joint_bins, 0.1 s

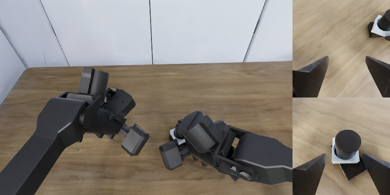R joints 57 74 43 -18 22 23, 236 0 42, 65 32 -69, 44 -90 0, 65. L joints -10 60 52 -50 17 26, 247 155 84, 43 -37 -82, -66 -76 0, 64. Camera -62 65 551, 67 8 -74, 4 -100 -6

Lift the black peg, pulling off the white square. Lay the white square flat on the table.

130 124 126 125 129 129 192 125 129 128 129 129 129 191
